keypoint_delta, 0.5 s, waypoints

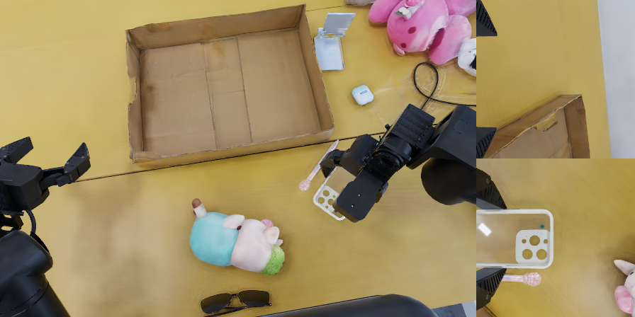R 229 711 198, 0 100 0, -79 1 61, 76. L -357 643 269, 10 58 81, 99 -1 -11, 108. Camera 769, 0 94 34, 100 0 0

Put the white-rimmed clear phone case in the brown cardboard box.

R495469512463502529529498482
